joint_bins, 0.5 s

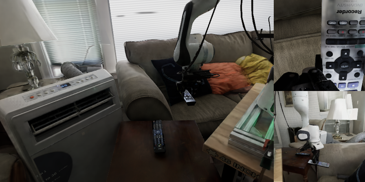R joints -10 36 4 -146 27 183 11, 391 -70 68, -1 2 -100, 70 71 1, 50. Camera -12 675 513, 68 -59 -44, -68 -73 -6

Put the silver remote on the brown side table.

139 125 147 111 141 146 143 30
